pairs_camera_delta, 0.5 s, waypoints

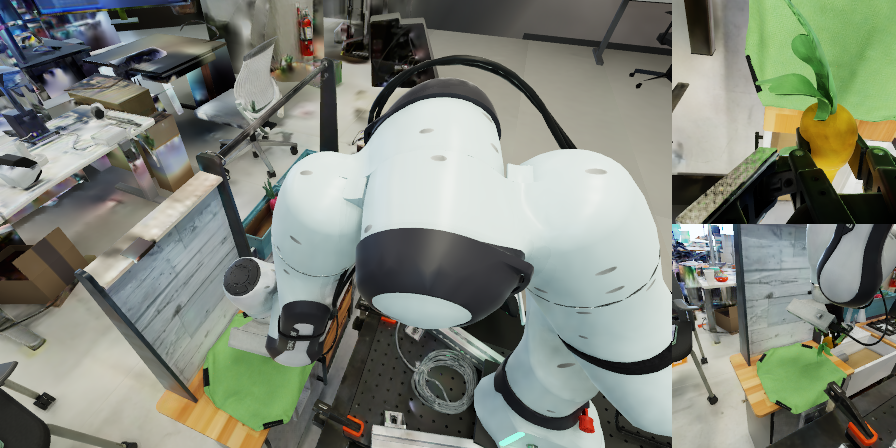R -129 247 862, 9 46 88, -97 -16 18, 28. Camera 911, 0 -72 -69

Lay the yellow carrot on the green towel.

position x=-54 y=+72 z=+21 rotation rx=+1.0 ry=-1.1 rz=-1.1 grip=-28
